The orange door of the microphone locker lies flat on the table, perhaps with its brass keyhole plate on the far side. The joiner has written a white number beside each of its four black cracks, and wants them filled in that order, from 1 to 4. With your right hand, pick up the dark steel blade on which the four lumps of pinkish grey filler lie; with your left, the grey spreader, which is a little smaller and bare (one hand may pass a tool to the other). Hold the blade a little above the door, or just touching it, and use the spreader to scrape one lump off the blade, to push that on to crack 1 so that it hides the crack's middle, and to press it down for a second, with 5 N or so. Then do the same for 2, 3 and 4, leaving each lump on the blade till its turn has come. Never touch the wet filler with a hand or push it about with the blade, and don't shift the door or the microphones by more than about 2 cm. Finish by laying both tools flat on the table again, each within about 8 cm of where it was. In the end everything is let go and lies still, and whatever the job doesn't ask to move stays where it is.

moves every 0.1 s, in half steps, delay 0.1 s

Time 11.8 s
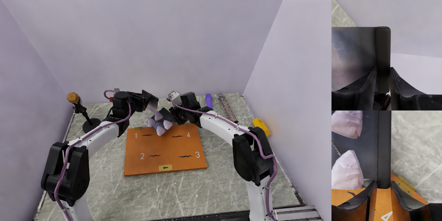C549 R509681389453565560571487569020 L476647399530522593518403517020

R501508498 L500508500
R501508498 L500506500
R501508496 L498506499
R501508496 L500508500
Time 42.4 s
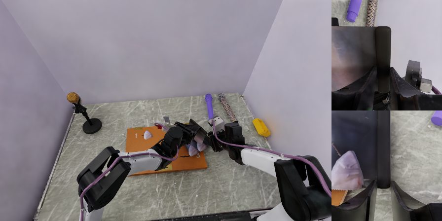C549 R554695360466563570587492549020 L533666365551520584518402512020

L500504500
L498504499
L498506499
L498506499
L498506499
L499506498
L499506498
L498506499
L499506498
L498506499
L500504500
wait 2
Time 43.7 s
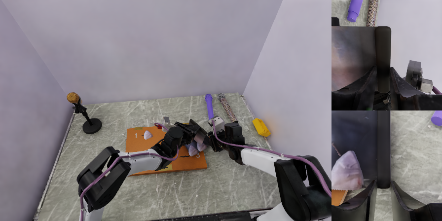C549 R554695360466563570587492549020 L533667365551521584519403513020

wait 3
R500502500 L498502499503500497490
R499504502 L497504497506500493490
R500506500 L495520496508498494490
R500510500 L490532491509498492490
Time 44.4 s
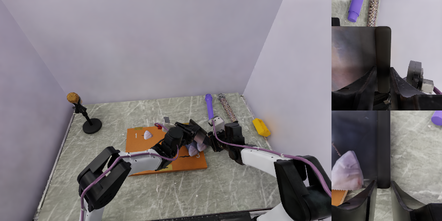C549 R554695360466563570587492549020 L533667365551521584519403513020

R500510500 L488548490506498495490
R499508502 L488550490
R498504506 L492542493502498499490
R498502506 L492534493
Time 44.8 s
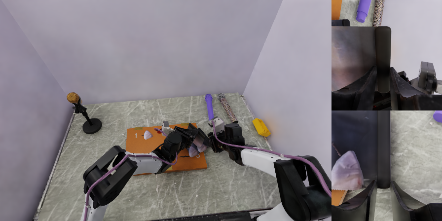C549 R554696359466563570587492549020 L532675364551520584518402512020

R498502506 L492534493501498502490
R498502506 L488544490498500506490
R496504505 L486552490495500509490
R497504503 L487558488492500512490
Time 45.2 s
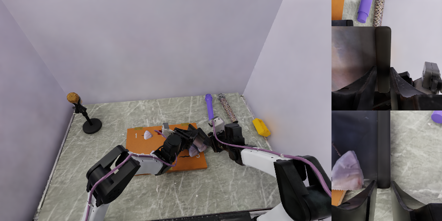C549 R554696360467563570587491549020 L532676365551517584516402511020

R497504503 L486556485492500512490
R498502501 L484556483492500512490
L480554475492504512490
L476554468492506514490
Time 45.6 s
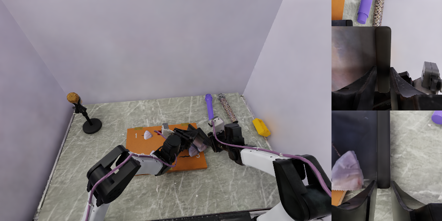C549 R554696360467563570587491549020 L532676365550517585515402510020

L471552456492510514490
L465548448492516514490
R503496503 L460542438491522516490
R505496506 L461538434491526516490
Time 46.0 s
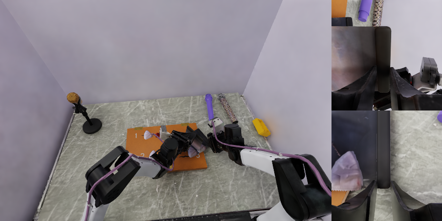C549 R553697359464563569586493550020 L529677361552515584514401509020

R505496504 L459530442494526515490
R505496504 L458526450496522513490
R505496504 L461524462497516512490
R505496504 L467524470497512510490
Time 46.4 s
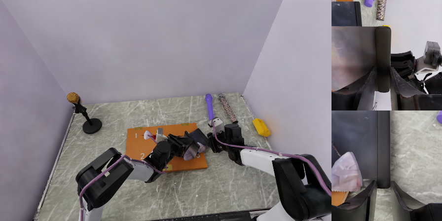C549 R553697359465563569586493550020 L525678355560518578516402510020

R505496504 L475516478498508508490
R503498503 L479510486500504506490
L482502491501502504490
L484494491503502503490
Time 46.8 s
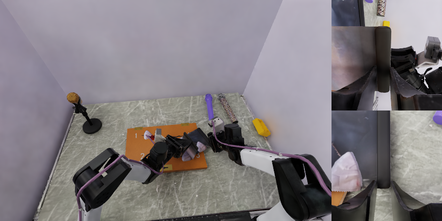C549 R554696360466562571587492549020 L524678353563517576516402509020

L485488494501500504490
L485482496
L488474490501498504490
L490466485498496506490
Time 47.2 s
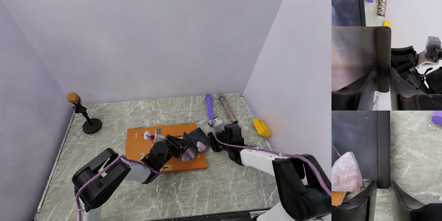C549 R554696360467562571587491549020 L524678353563518576517402510020

L500464465498498506490
L506464450496498505490
R502498499498496501490 L512474445
R508496500496496501490 L511492449498502501490
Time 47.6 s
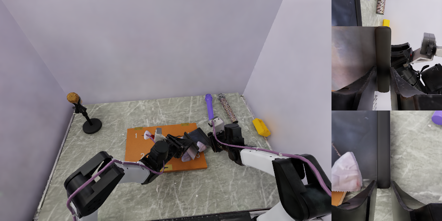C549 R554696360467562571587491549020 L525674350562520576519402511020

R520490504496496501490 L498518470
R531484509496496501490 L487534486
R533470510 L484542491496496505490
R526456510 L483548493496496507490
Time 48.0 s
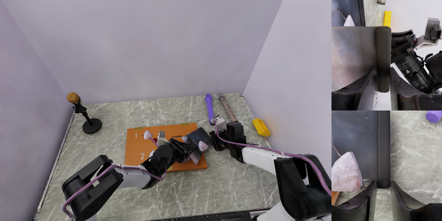C549 R558696361468564570587491548020 L527675345563522574520403512020

R512450510501494502490 L479566488490498514490
R503444511505494504490 L473580484484498520490
R496454507507494506490 L469594478481498524490
R497466503507496506490 L466608475477498529490
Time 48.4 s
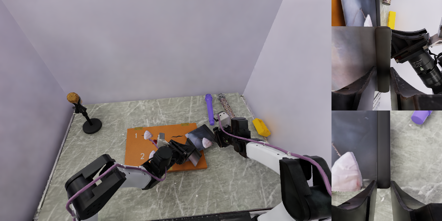C549 R561691363469565570588490547020 L527678344563524574522403513020

R496478501505496506490 L466608473477498529490
R496482499503496505490 L466606473478498527490
R496482501503496505490 L466606475478498527490
R496482501505496506490 L466606475478498527490
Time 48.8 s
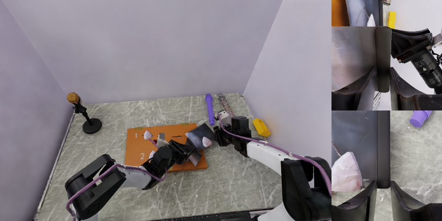C549 R561690363469565570587491548020 L527678344563524574521403513020

R495480503505496506490 L466606475477498529490
R497482503505496504490 L468606474477498529490
R497488503 L467602476480498527490
R497496503 L467602476477498529490
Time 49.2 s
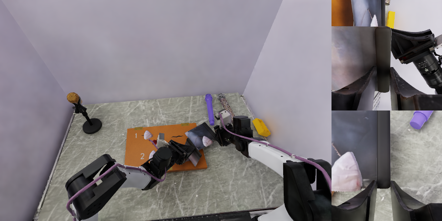C549 R561688363467563570587492549020 L527678344563523574521403512020

L467602478477498529490
L469602478477498529490
L469602478477498529490
L469602478477498529490
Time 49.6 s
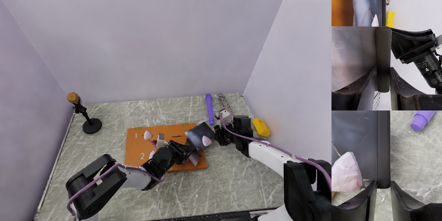C549 R560687363466563570587492549020 L527678344563522574520403512020

L469600478477498529490
L469600478477498529490
L469602476477498529490
L469602478476498531490
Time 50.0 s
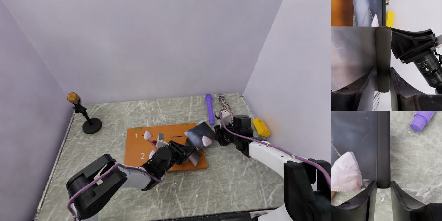C549 R560687363466563570587492549020 L526678344563522574520403512020

L479566486486498519490
L488530497493498508490
L496484501503498497490
L504440507513498483490
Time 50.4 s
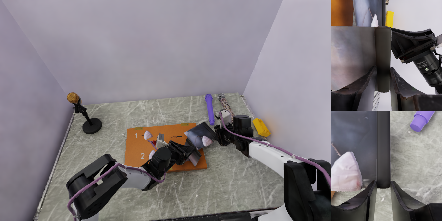C549 R560687363466563570587492549020 L526678344563521574520403511020

R499498504500504500490 L505424506515498484490
R496494505500506500490 L507406506516498480490
R498494506 L504402507516498482490
R497498503 L504398507513498485490
L503378505512498487490
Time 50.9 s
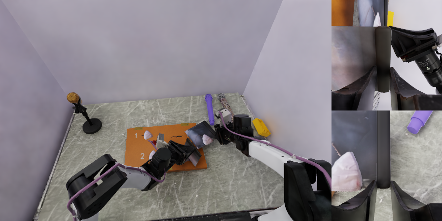C549 R561686365467562571587490548020 L526678344563522574520403512020

R499506498 L505358506513500485490
R499504498 L509328511515502484490
R497506497 L516306517516506480490
R499500510497526503490 L520298539519512478490
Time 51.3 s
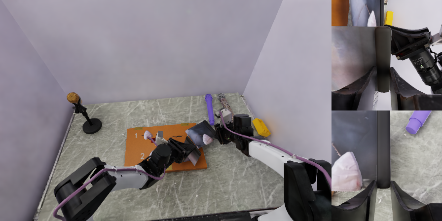C549 R561686365468562572587490548020 L525673343562525574522404514020

R501492525497546503490 L522298554520518481490
R488490542499564502490 L514322594522520483490
R480490555501574502490 L510344617523522486490
R472502552501572502490 L513380635522524490490
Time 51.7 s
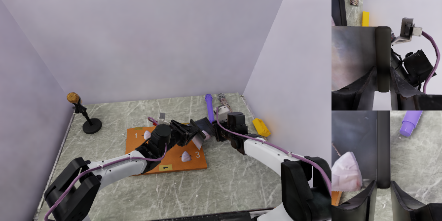C549 R558684369480562576594491532020 L529648354568517572516402508020

R471512548501570502490 L515416642518526495490
R481526536500556500490 L515442636518526497490
R485538529500542500490 L515444627523526494490
R499548512499526498490 L510462601525520493490
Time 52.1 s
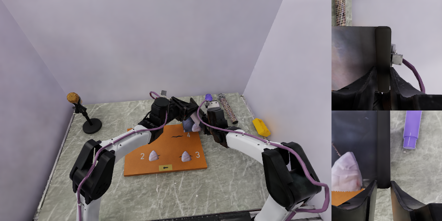C549 R549686377499561579599492508020 L530644380572514568515401505020

R505552504499516496490 L508478579526516491490
R506542500501510496490 L504488545523512492490
R507534498503506497490 L503484526523508492490
R508526494501506496490 L509466513524506490490
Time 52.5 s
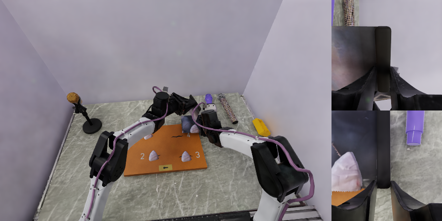C549 R549692378504562578600492501020 L532656394575517564517402507020

R511524491499504496490 L518450509526502489490
R512524489497504495490 L535448508527502487490
R512522487497504495490 L550452506526502489490
R512522487497504495490 L552456507524502488490
